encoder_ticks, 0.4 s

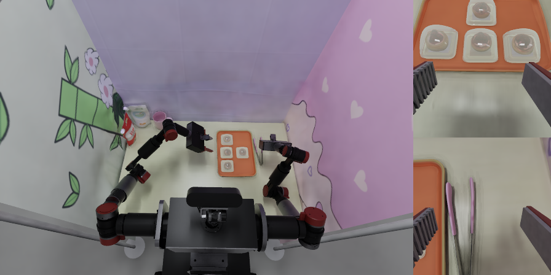R joints 139 -97 -79 -112 -13 124 -15, 470 -327 117, 57 -2 -82, -4 -100 0, 70. L joints -137 -93 135 -92 -57 84 24, 451 -2 118, 2 -70 -71, -100 -3 0, 69. Camera -119 31 1220, 49 -1 -87, 1 -100 2
3634,943,1152,775,1901,3459,1879,70,491,988,3587,1005,1402,3003,2326,69

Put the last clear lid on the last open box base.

done
